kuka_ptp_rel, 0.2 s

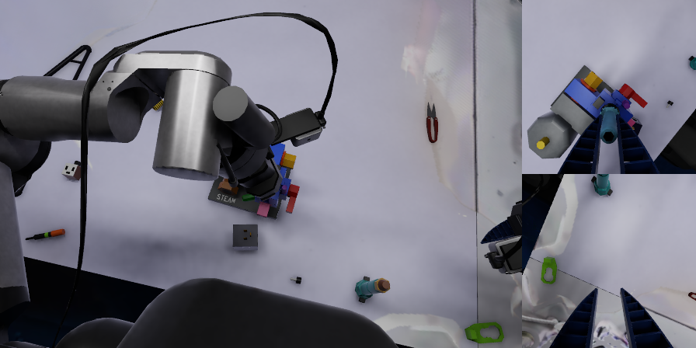R joints -91 -107 86 -104 64 -78 -13, 313 -378 172, -2 18 -98, 87 48 7, 28. L joints -90 55 -57 -116 88 84 59, 358 18 200, 22 -27 -94, -79 -61 0, 18. Camera 127 -17 776, 36 8 -93, 22 -98 0

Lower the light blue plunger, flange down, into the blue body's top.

R: GRIP(29.2)
L: PTP_REL {A1 0.37, A2 0.00, A3 -0.24, A4 -0.28, A5 -0.46, A6 -0.29, A7 -0.13}
L: GRIP(0.0)
